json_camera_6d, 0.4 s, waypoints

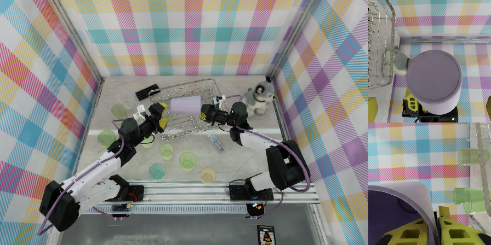R 61 -55 853, -94 -28 20, 2 53 85, 6. L -80 -40 808, 67 -61 42, 4 -54 -84, 91. Camera 960, -1 -50 -86
{"right": {"position": [0.061, -0.055, 0.853], "rotation": [0.343, -0.801, 0.491, 0.022, 0.529, 0.848], "gripper": 0.006}, "left": {"position": [-0.080, -0.040, 0.808], "rotation": [-0.739, -0.582, 0.340, 0.036, -0.538, -0.842], "gripper": 0.091}}

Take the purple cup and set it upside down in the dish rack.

{"right": {"position": [0.061, -0.056, 0.852], "rotation": [0.339, -0.805, 0.488, 0.021, 0.525, 0.851], "gripper": 0.000}, "left": {"position": [-0.078, -0.047, 0.802], "rotation": [-0.747, -0.566, 0.348, -0.007, -0.517, -0.856], "gripper": 0.092}}
